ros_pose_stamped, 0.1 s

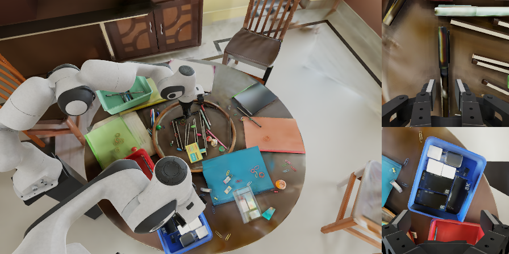R 332 -305 317, 0 0 -100, -100 -2 0, 85. L 714 93 44, -3 1 -100, -37 -93 0, 25. Camera 242 -466 1122, 35 38 -86, 74 -67 0
right_pose: {position: {x: 0.3320, y: -0.3046, z: 0.3174}, orientation: {x: -0.713, y: 0.701, z: 0.002, w: 0.000}}
right_gripper: {position: 0.0849}
left_pose: {position: {x: 0.7144, y: 0.0929, z: 0.0439}, orientation: {x: -0.982, y: 0.190, z: 0.016, w: 0.002}}
left_gripper: {position: 0.0251}

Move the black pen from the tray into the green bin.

left_pose: {position: {x: 0.7241, y: 0.0895, z: 0.0335}, orientation: {x: -0.982, y: 0.189, z: -0.001, w: -0.003}}
left_gripper: {position: 0.0001}
